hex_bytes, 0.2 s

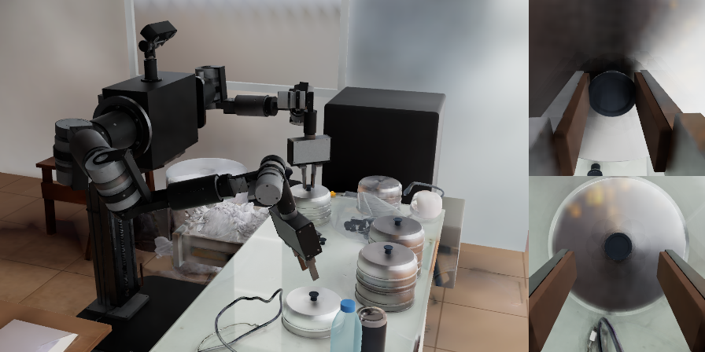R 107 704 1272, 31 94 15, 43 1 -90, 44. L 150 726 1905, 0 100 0, 95 0 31, 23. Camera 852, 0 34 94, 100 0 0

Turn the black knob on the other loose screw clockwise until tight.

80080080080080080067C8058027D2800800800FFF
